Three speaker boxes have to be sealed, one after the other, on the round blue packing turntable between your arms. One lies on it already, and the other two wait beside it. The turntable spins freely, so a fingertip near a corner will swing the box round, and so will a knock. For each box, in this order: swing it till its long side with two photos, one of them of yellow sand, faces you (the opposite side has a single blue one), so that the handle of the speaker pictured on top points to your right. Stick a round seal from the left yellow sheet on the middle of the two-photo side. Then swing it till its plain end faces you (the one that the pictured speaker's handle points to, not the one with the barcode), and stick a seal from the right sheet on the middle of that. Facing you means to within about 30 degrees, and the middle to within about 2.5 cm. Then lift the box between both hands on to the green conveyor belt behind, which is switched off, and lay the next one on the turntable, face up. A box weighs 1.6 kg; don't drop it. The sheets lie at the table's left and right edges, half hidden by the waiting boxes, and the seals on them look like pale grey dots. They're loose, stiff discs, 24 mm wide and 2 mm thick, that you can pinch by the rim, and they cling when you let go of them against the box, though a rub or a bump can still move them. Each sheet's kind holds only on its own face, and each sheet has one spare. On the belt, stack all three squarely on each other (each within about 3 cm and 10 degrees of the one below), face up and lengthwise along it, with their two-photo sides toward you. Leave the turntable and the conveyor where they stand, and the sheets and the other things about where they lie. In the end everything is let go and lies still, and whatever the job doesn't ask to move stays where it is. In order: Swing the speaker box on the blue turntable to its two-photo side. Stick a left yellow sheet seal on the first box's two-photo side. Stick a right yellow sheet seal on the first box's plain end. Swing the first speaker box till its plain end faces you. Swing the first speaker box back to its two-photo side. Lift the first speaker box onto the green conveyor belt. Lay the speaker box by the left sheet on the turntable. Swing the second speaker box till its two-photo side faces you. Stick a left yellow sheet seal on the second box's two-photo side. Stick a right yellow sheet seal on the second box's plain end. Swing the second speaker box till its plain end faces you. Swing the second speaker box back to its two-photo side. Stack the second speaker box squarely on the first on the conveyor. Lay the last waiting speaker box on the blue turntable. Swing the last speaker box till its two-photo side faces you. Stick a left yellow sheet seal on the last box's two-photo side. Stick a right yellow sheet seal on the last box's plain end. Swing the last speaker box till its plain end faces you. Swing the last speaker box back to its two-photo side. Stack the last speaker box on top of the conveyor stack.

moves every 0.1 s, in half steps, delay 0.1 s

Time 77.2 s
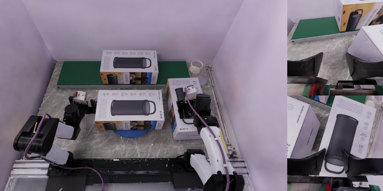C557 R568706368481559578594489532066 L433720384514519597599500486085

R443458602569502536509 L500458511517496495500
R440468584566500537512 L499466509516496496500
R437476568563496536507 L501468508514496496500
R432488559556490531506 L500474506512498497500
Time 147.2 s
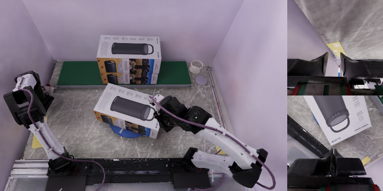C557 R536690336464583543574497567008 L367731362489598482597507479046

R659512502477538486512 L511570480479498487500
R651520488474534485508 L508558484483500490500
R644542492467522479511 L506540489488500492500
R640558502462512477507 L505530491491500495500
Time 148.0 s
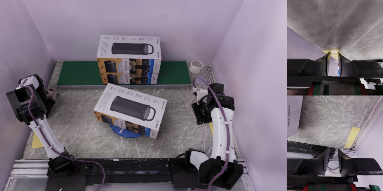C557 R587699342501597526596492526034 L368739360494596475598501478028

R647600451454488493508 L505516491493500494491
R634608448456488494505 L506508493496498495500
R610616467461486484500 L507480495500498496500
R594620486468488475500 L508452499504498494500
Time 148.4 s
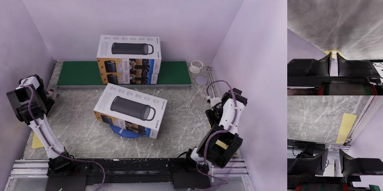C557 R610713336505600503597494524043 L368739360493596474598501478019

R567600500476490473500 L524408501520500491500
R552578504484494477500 L536364504537500489500
R529546503491494484500 L569334504553502493500
R514530496494494492500 L600328495560504494500
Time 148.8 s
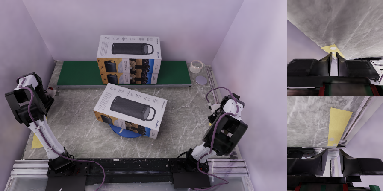C557 R621725337517598493595485527043 L371731360497598481598499479018

R499524487493496499500 L643366474555506492500
R492522482491496504500 L668404466548508491500
R487524479490496506500 L679430451543508488500
R485524480490496506500 L670436444545506488500
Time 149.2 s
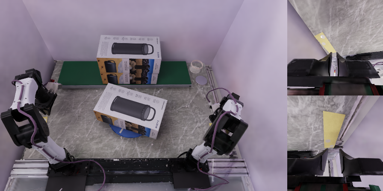C557 R624726338522597494594480527043 L391711354498600507597504474018

R486520482490496506500 L653430429548504484500
R491514489493496505500 L645428415551502481500
R496506495495498504500 L632434416545502479500
R498502496 L626444417536504478500
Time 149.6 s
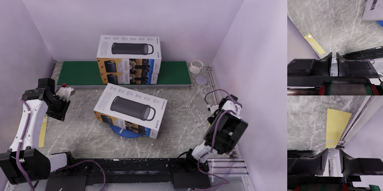C557 R622728336520597491594483529043 L414700342504595531595507468018

L617472464527500487500
L609496506520494496500
L616514543525486503500
L625518571536476504500
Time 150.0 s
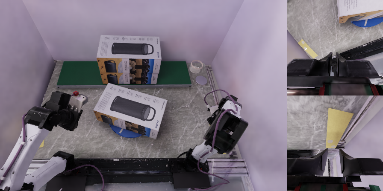C557 R622729336520598490594484530043 L434696333513590542590506458018

L647512571554472495500
L663500562566470481500
L672494532570472464500
L678484510570474451500
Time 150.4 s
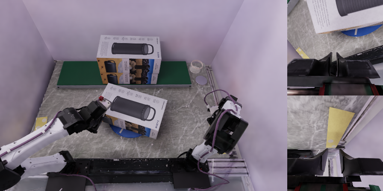C557 R622729335519598489594485530043 L457704336510584553588517456018

R502498504 L664490494568476441500
R502498504 L651498487566478435500
R502498504 L609518506568478435500
R502498504 L581530529571480436500
